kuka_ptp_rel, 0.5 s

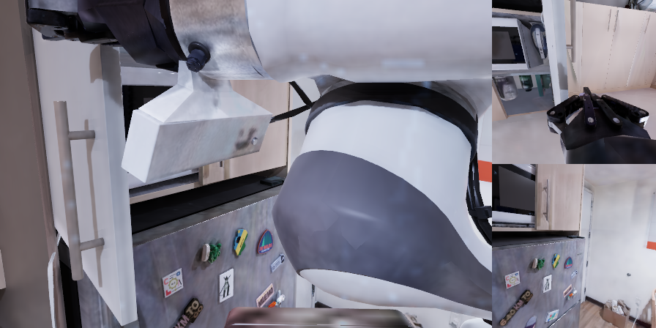R joints -44 -51 70 -78 -3 144 48, 322 616 299, 97 24 2, -24 97 2, 0. Camera -20 723 243, 70 -69 -20, -70 -71 0

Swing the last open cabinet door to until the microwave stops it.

PTP_REL {A1 4.14, A2 0.76, A3 -2.92, A4 -5.89, A5 -0.80, A6 3.35, A7 -0.78}
GRIP(0.0)
